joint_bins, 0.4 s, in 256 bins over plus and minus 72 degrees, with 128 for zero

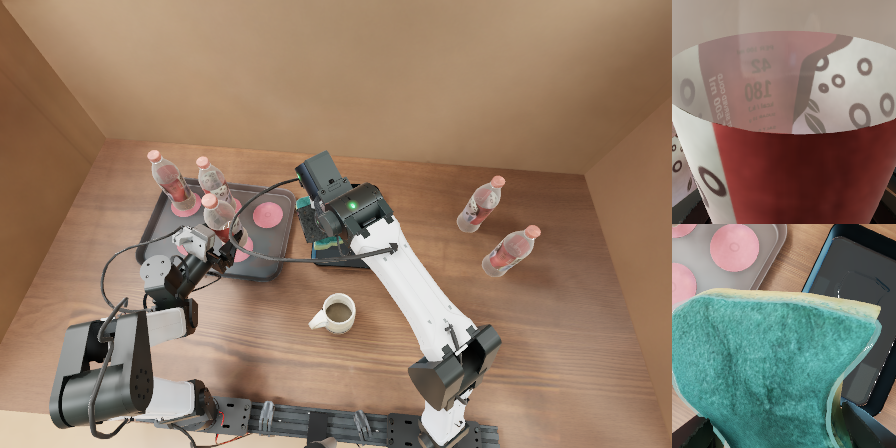R joints 38 111 119 -70 5 10, 374 28 269, 42 23 -88, 46 -89 -1, 54. L joints 17 91 20 67 41 6, 379 250 179, 91 -41 -5, -41 -91 -5, 62. Camera 26 -20 895, 48 2 -88, 8 -100 2

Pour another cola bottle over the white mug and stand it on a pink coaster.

126 134 128 131 132 135 77 141 138 137 128 136 130 127
